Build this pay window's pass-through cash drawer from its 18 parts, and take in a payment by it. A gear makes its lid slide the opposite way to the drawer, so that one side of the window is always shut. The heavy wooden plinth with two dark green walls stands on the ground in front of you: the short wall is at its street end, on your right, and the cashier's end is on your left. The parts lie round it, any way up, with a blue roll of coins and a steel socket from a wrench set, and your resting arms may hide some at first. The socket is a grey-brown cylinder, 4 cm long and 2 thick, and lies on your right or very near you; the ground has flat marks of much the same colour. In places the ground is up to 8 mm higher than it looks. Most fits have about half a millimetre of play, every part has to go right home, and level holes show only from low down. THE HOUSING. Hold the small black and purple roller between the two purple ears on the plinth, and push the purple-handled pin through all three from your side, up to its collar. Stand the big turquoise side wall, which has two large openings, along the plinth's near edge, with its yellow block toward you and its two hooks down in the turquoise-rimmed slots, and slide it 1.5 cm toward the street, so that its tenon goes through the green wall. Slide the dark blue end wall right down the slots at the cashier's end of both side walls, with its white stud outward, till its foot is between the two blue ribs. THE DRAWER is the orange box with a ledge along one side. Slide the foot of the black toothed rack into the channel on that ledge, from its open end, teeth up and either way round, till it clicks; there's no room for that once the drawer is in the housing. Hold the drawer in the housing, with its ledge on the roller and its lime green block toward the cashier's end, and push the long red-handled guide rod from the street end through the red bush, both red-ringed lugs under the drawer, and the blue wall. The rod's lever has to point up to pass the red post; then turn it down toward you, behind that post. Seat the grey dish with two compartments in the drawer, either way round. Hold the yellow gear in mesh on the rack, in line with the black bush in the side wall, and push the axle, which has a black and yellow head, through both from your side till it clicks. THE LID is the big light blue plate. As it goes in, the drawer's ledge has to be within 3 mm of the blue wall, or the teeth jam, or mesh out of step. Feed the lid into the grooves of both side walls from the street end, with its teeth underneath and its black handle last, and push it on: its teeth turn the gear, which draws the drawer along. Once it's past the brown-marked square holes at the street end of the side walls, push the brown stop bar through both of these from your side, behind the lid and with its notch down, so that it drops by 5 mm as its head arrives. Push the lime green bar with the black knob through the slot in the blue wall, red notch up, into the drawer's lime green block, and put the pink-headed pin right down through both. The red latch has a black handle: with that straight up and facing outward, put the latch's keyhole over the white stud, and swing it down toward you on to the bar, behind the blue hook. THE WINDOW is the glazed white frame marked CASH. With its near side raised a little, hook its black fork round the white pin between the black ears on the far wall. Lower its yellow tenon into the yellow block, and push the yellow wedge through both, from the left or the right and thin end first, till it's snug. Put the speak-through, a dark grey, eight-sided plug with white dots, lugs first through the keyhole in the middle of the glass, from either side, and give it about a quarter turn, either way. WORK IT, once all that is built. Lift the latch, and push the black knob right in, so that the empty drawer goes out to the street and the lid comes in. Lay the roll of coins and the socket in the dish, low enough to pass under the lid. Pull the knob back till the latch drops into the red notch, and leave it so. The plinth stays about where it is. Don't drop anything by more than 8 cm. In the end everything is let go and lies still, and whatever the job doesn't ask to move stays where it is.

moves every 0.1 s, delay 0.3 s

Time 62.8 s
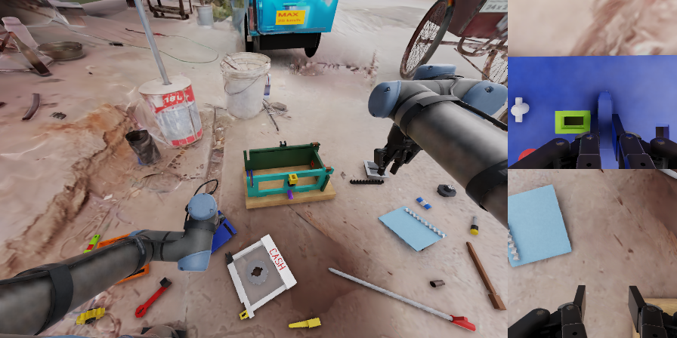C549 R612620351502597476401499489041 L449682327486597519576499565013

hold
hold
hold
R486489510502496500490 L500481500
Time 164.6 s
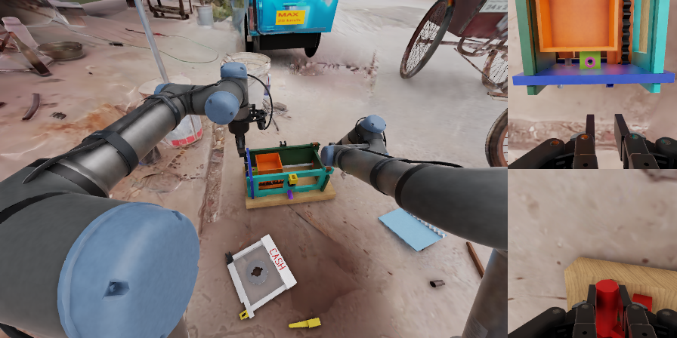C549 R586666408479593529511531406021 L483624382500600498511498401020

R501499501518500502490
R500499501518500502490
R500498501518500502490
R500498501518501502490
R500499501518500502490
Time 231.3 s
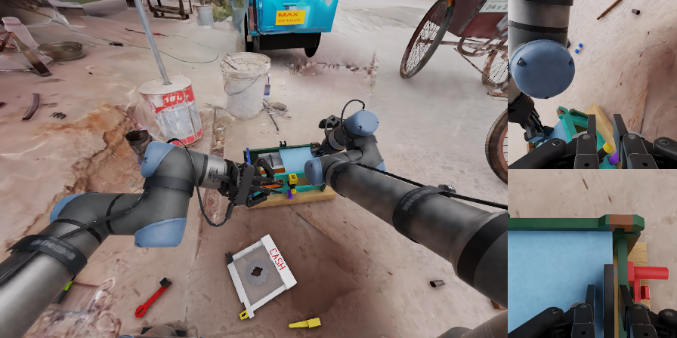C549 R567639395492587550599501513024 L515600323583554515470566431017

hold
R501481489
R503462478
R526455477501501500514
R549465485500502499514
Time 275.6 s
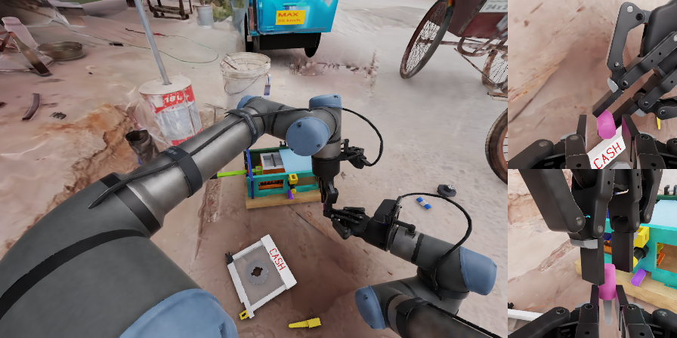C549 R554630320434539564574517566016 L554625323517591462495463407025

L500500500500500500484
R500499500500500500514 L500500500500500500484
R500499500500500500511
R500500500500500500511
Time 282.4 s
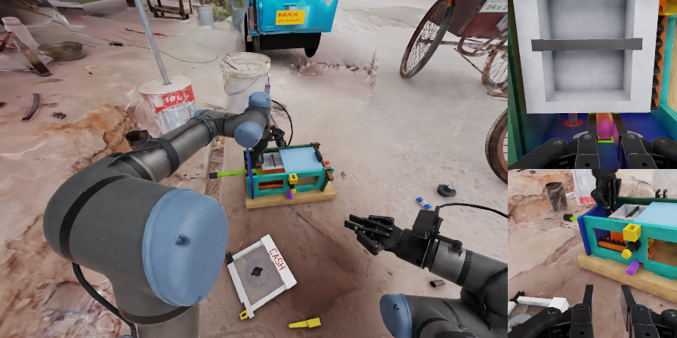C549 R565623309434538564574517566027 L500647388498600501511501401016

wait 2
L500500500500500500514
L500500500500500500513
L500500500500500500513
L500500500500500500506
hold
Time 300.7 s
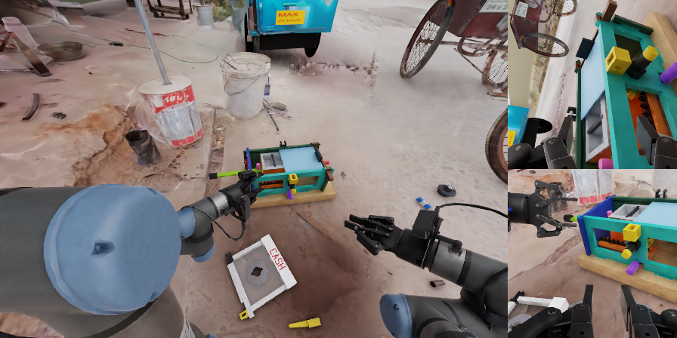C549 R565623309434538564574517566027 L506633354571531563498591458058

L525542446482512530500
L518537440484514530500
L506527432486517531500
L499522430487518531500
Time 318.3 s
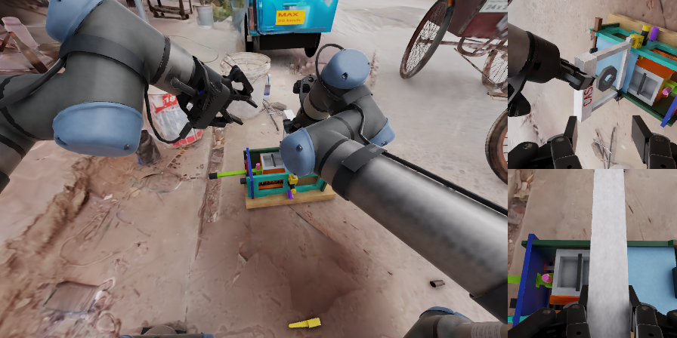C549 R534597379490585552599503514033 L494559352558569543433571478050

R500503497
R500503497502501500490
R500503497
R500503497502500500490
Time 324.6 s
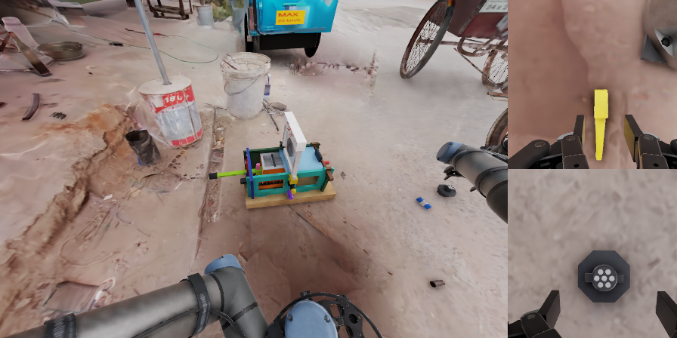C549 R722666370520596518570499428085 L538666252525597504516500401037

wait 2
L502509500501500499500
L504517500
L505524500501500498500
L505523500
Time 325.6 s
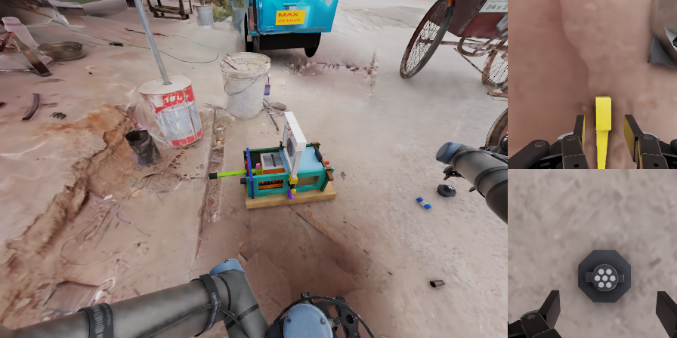C549 R722666370520596518570499428085 L540674253528596505516500401037

L503514500
L502510500
L501505500
L501504499
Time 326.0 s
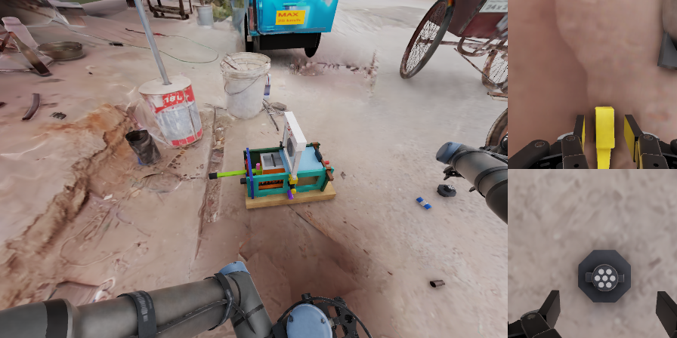C549 R722666370520596518570499428085 L542682253528596505516500401037

L500501499501500499463
L500501499501500499463
L499500499501500500463
L500500499500500500479
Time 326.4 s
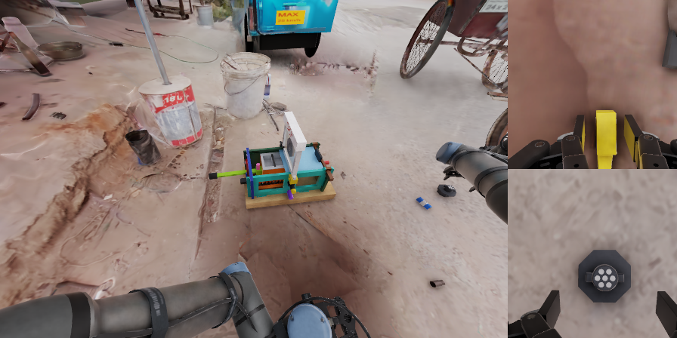C549 R722666370520596518570499428085 L543684253528596505516500401037

L500500499500500500482
L500500500500500500482
L499500500500500500482
hold
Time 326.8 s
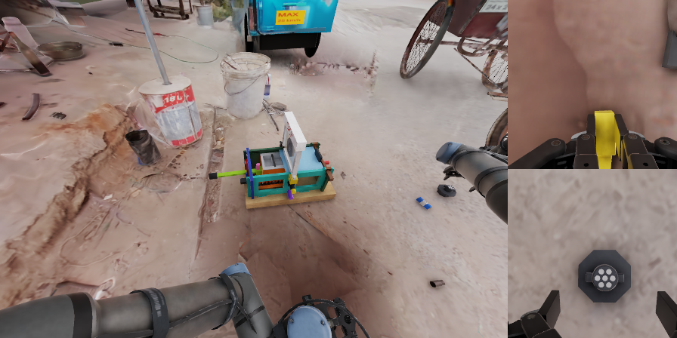C549 R722666370520596518570499428085 L543684253528596505516501401018

L501477501
L502455503501501500490
L519450525509504496490
L534464544516508493490
L544475559522509492490
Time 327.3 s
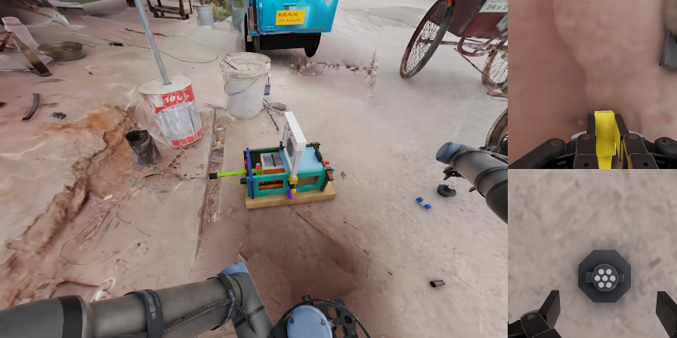C549 R722666370520596518570499428085 L543680253528596505516501401018

L543477560522509493490
L540477562524508494490
L539475562524507495490
L536472562525506496490
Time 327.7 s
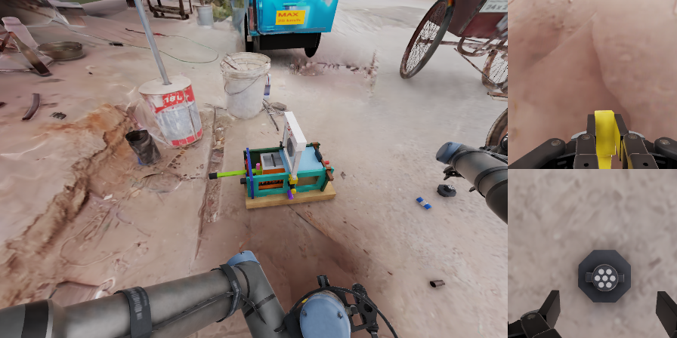C549 R722666370520596518570499428085 L554666268536591521508520402018

L535471563526505496490
L531469564527504497490
L528468564528502497490
L523465565530500499490
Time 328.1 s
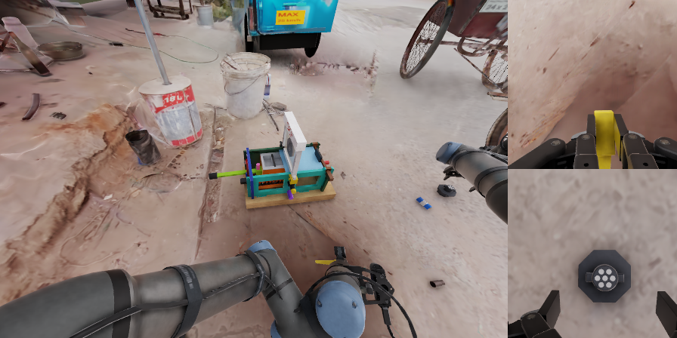C549 R722666370520596518570499428085 L569656291545578544501549413018

L519464566531499499490
L510462567534495501490
L502463567535492501490
L488468561535487503490
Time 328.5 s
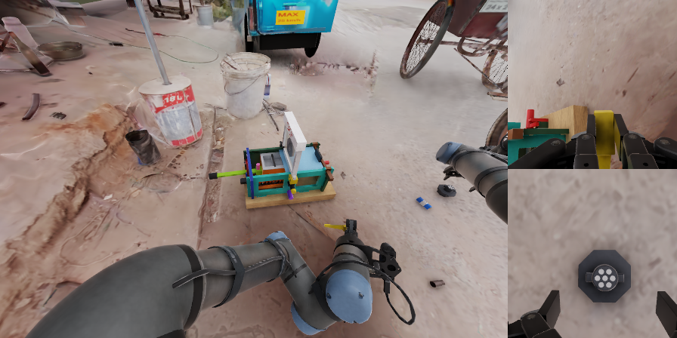C549 R722666370520596518570499428085 L578644315548555568501577437018

L478473557534484503490
L468493553527482504490
L464510553521482504490
L470530550508487503490
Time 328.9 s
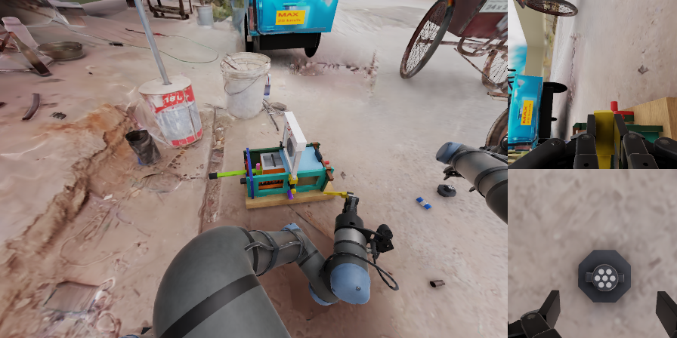C549 R722666370520596518570499428085 L578630339537520591504597477018

L479538549500492503490
L487536539496496501490
L489528531497497501490
L494514515
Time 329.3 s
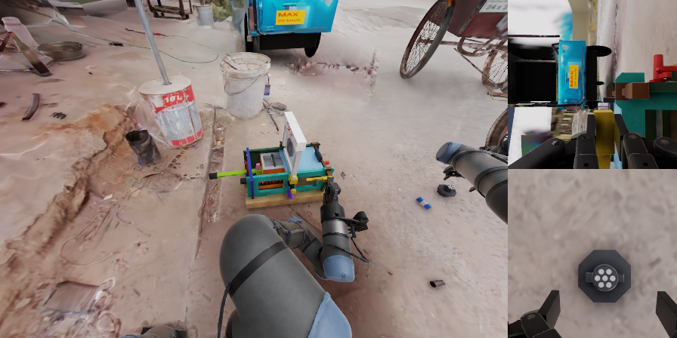C549 R722666370520596518570499428085 L565637360517501598501600499018

L498506507
hold
hold
hold
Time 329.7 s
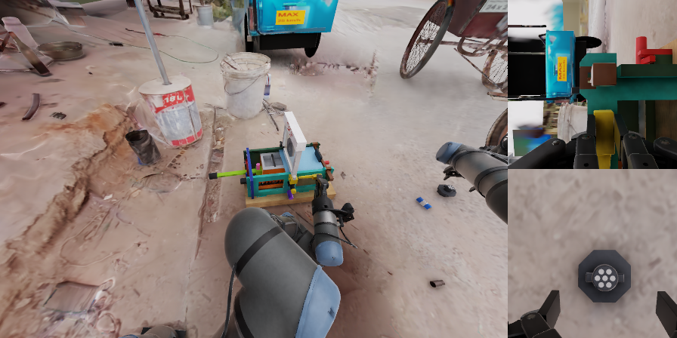C549 R722666370520596518570499428085 L562644368515504599501600496018

hold
L498501498
L495501496500501501490
L495500496
L498498499
L499497501
L499498501
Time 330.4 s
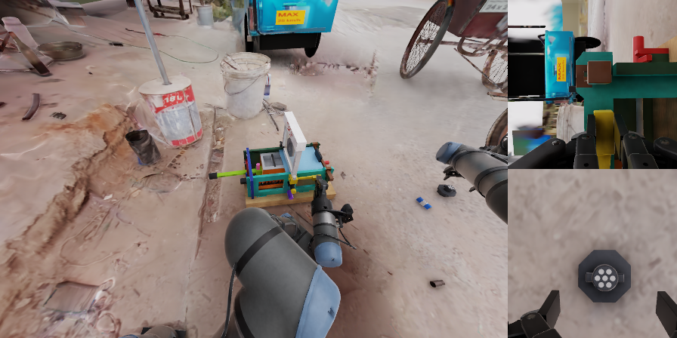C549 R722666370520596518570499428085 L562644367515504599500600496018

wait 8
L499500500
L498500500
L497500500
L497500500
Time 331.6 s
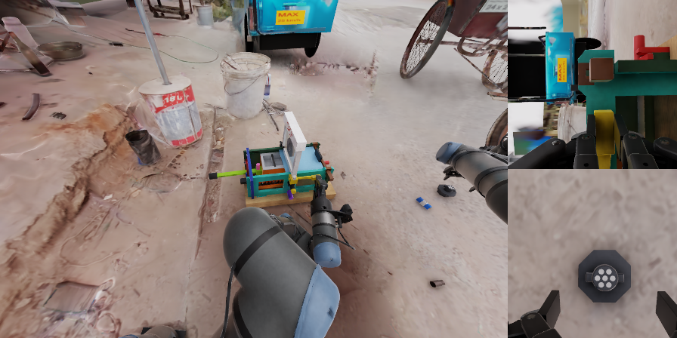C549 R722666370520596518570499428085 L561644367516504599500600496018

L497500500
L498500500
L498499500
L498500499
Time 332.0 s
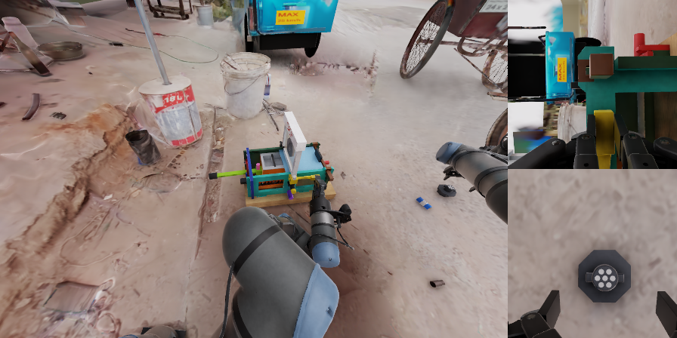C549 R722666370520596518570499428085 L560644367516504599500600496018

L497500499
L497500499
L497500500
L497500500
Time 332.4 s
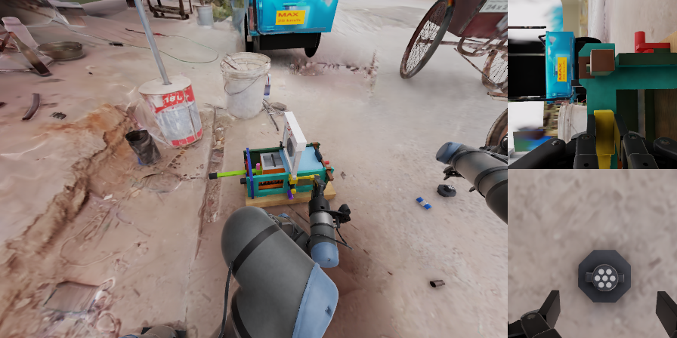C549 R722666370520596518570499428085 L560644367516504599500600496018

L498500500
L495500499
L492500499
L489500499
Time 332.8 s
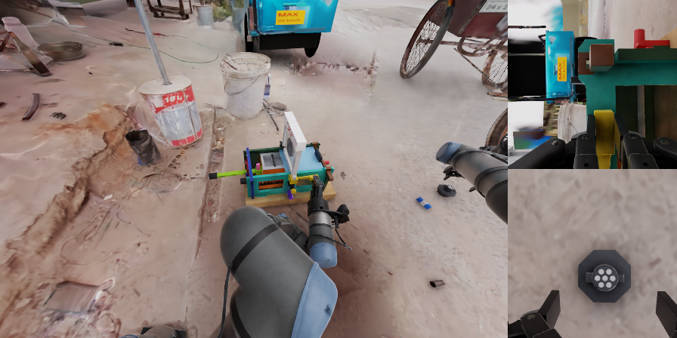C549 R722666370520596518570499428085 L558644366516504599500600496018

L489499499
L489499499
L489500499
L489499499
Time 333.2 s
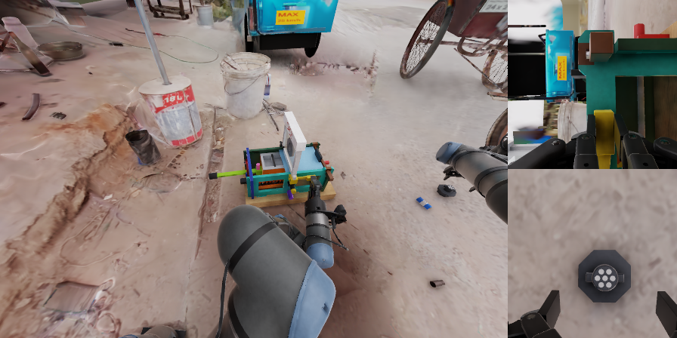C549 R722666370520596518570499428085 L555644366516504599500600496018

L491499499
L494499499
L500500500
L500500500
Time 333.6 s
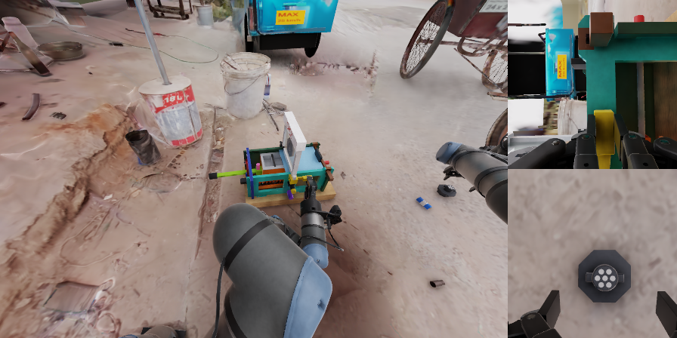C549 R722666370520596518570499428085 L552644366516504599500600496018

hold
hold
hold
L506500500
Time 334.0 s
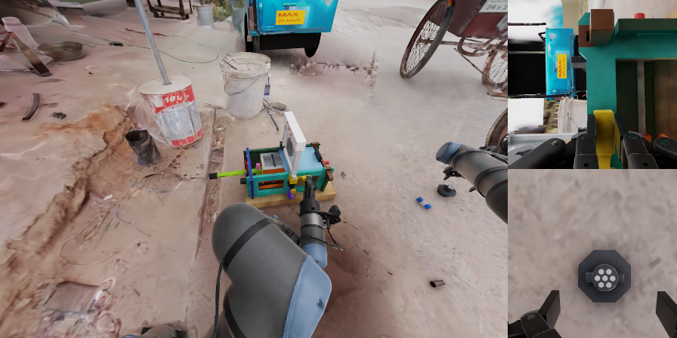C549 R722666370520596518570499428085 L551644366515504599500600496018

L511500500
L515500501
L515501501
L515501501
L515501501
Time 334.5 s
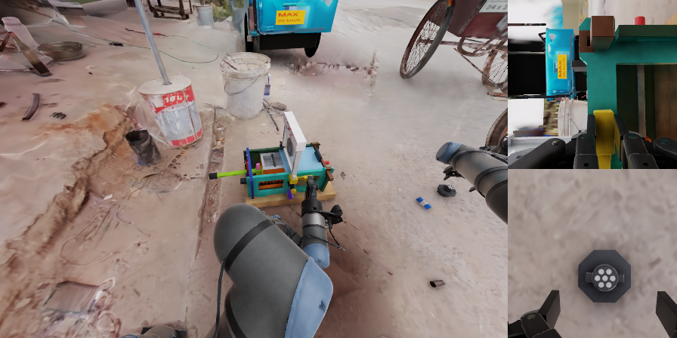C549 R722666370520596518570499428085 L553643366515504599500600496018

L514502501
L514502501
L509502501
L504502501
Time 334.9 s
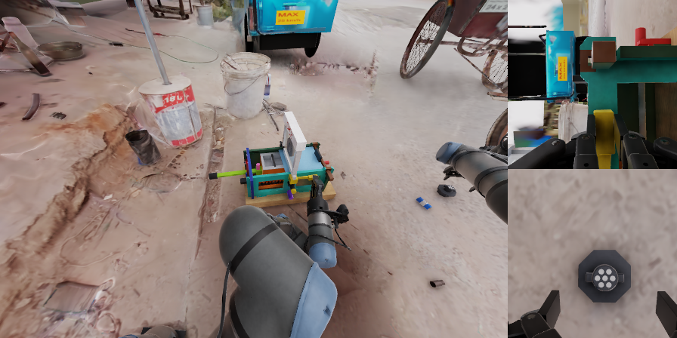C549 R722666370520596518570499428085 L559643366516504599500600496018

L501502500
L501502500
L500502500
hold
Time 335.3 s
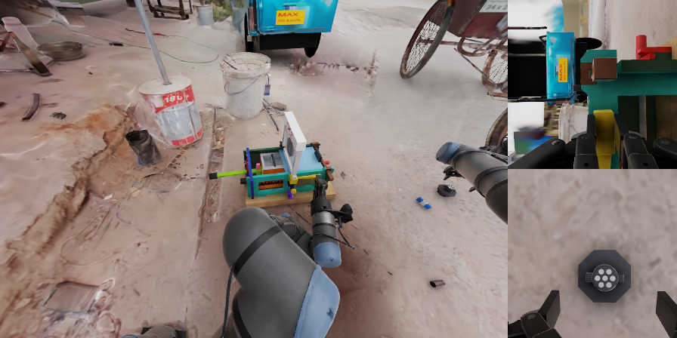C549 R722666370520596518570499428085 L561643367516504599500600496018

hold
hold
hold
L500501500499500501490
L501502500499499503490
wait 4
L499499500
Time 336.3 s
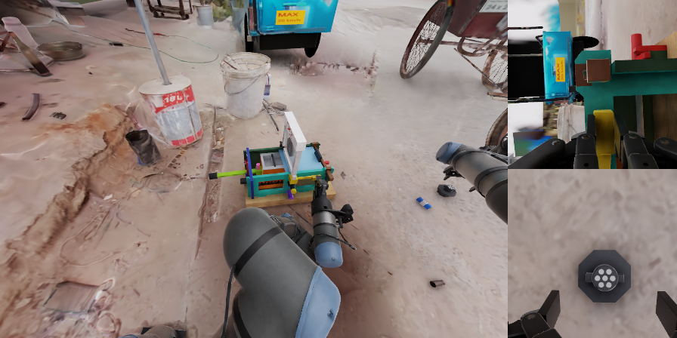C549 R722666370520596518570499428085 L562644367515505599497600495018

L498499500
L497499500
L497499500
L497499501
L497498500
L497498501
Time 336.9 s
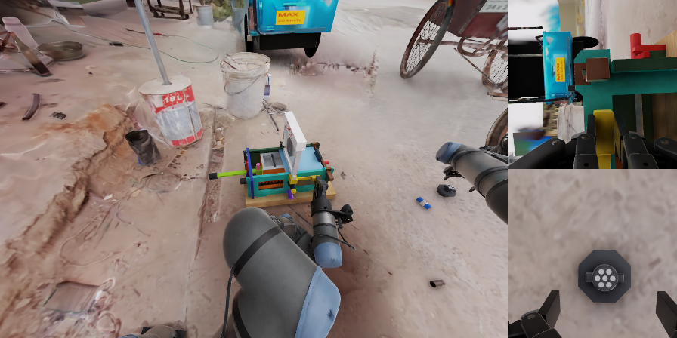C549 R722666370520596518570499428085 L561644366515505599497600495018

L496498500
L496499501
L496499500
L496498501
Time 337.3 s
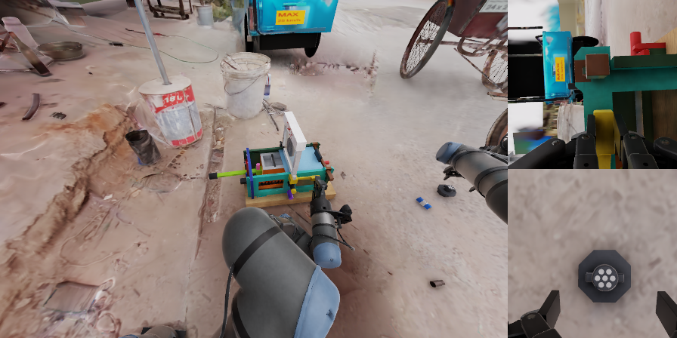C549 R722666370520596518570499428085 L560644366515505599497600495018

L496498500
L497498501
L497499500
L494498500
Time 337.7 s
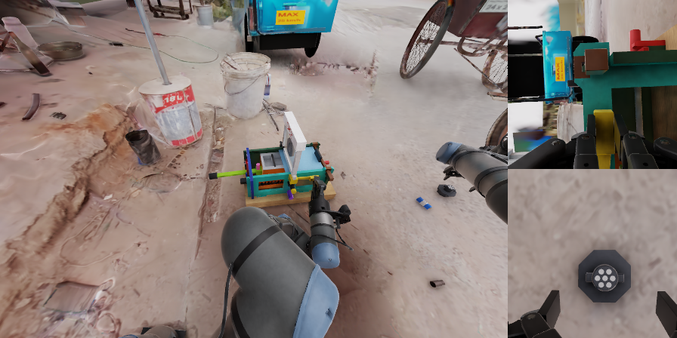C549 R722666370520596518570499428085 L559644366515505599497600495018

L490498500
L488498500
L488498500
L488498500
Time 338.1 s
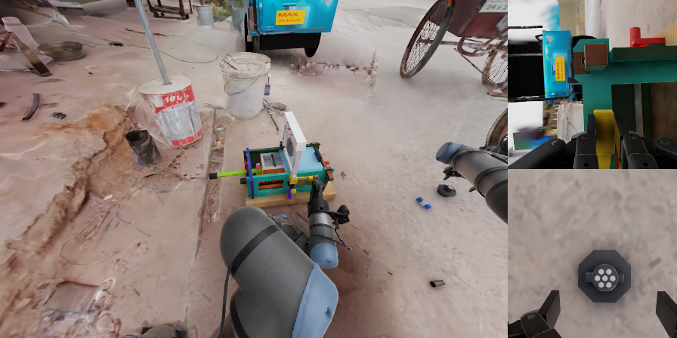C549 R722666370520596518570499428085 L558644366515505599497600495018

L488498500
L487498500
L500500500500500500490
L500500500
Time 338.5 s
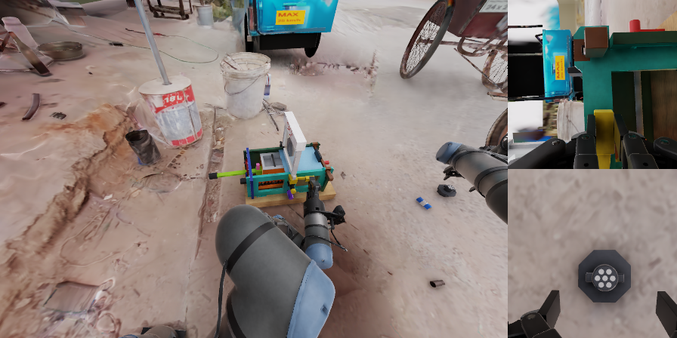C549 R722666370520596518570499428085 L555644365516506599497600495018

hold
hold
hold
hold
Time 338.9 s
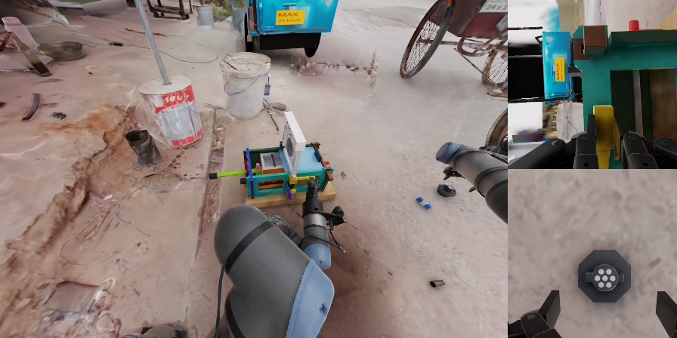C549 R722666370520596518570499428085 L554645365516506599497600495018

L504499500
L508499501
L512500501
L512501501
L512501501
L512501502
L508501501
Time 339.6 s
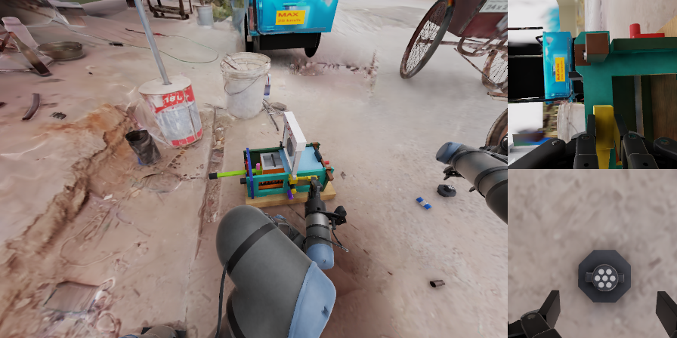C549 R722666370520596518570499428085 L556644365516506599497600495018

L503502500
L500502500
L500502500
hold
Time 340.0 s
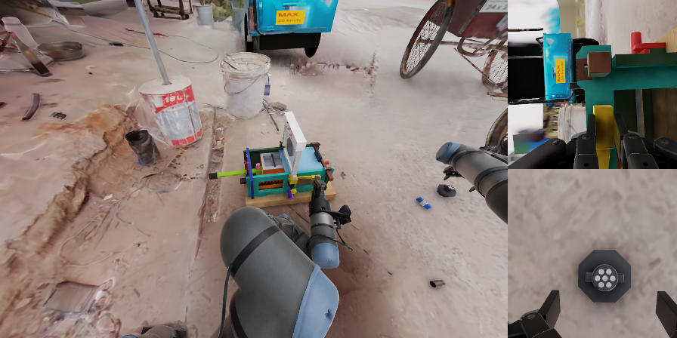C549 R722666370520596518570499428085 L560644366516505599497600495018

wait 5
L501499502500498499490
L501498503500496498490
L501498503500497498490
hold
hold
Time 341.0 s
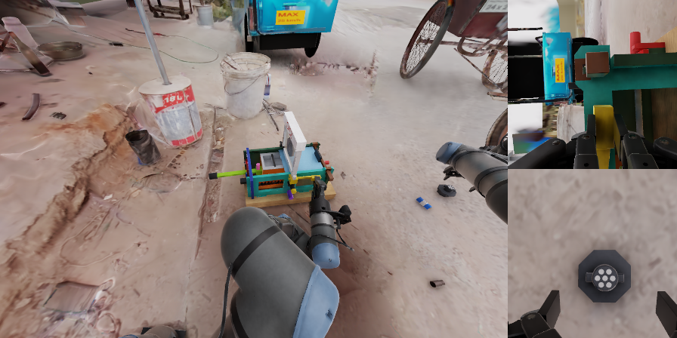C549 R722666370520596518570499428085 L560644366515505599498600495018

hold
hold
L499501500
hold
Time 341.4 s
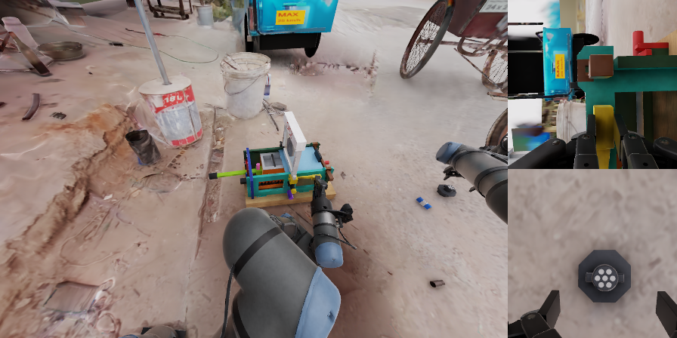C549 R722666370520596518570499428085 L560644366513505599499600495018

hold
hold
hold
hold
L500501499
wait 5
L499500499
hold
L498499500
L498498501
L497498500
L496497500
L497497500
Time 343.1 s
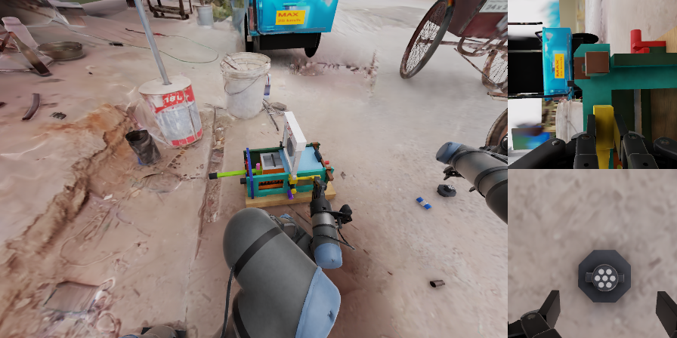C549 R722666370520596518570499428085 L560645366513506599499600495018

L497497501
L497497501
L496497501
L496497501
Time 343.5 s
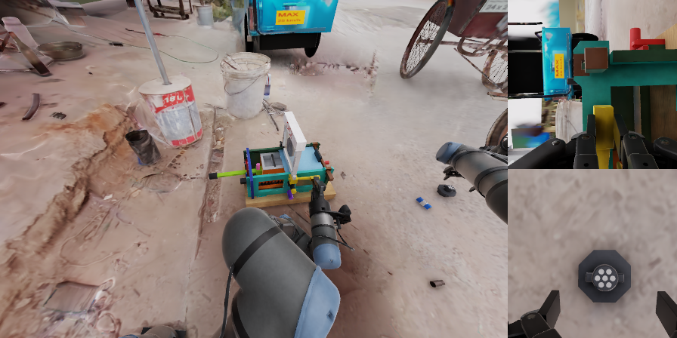C549 R722666370520596518570499428085 L559645366513506599499600494018

L496497501
L496497501
L497497500
L494497500
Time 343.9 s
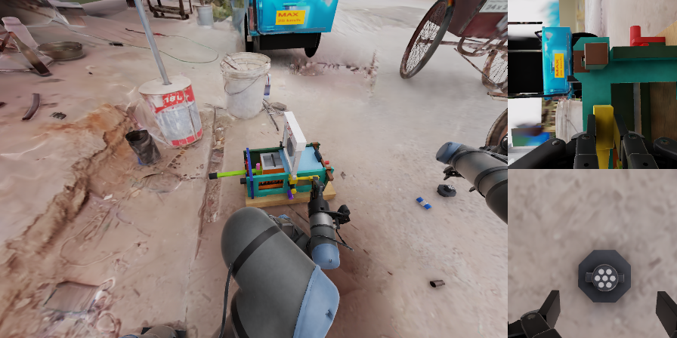C549 R722666370520596518570499428085 L558645366513506599499600494018

L491497500
L488497500
L488497500
L488497500
